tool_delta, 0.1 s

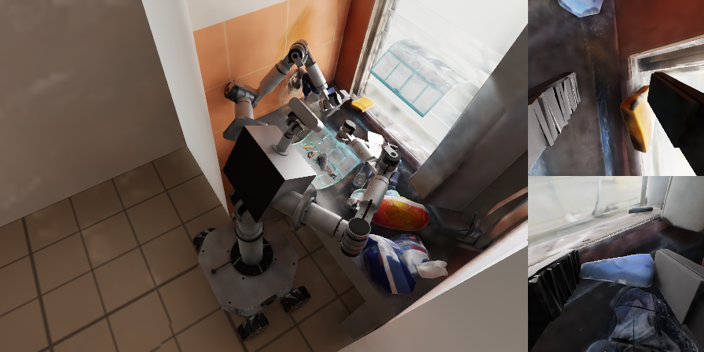R 625 1259 951, 93 36 -5, -7 6 -100, 67. L 419 1257 1300, 50 57 66, 59 -78 22, 63. Camera 1440, 0 84 55, 100 0 0

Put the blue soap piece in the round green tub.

R477529473475491515496 L526505503523510509501
